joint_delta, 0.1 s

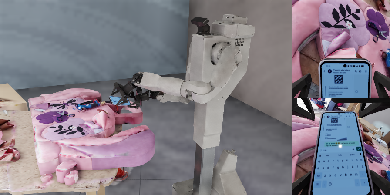R joints -8 -3 28 102 20 -36 -12, 663 -7 269, 99 4 -15, 11 -87 47, 78. L joints 65 36 -72 -90 125 7 -52, 760 40 317, 71 -24 -66, 15 -86 48, 89. Torso joints -40. Base. Camera 1136 1704 946, -32 -88 -34, -94 34 0

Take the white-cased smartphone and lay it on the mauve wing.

R500500500500500500500489 L500493498513497502507500
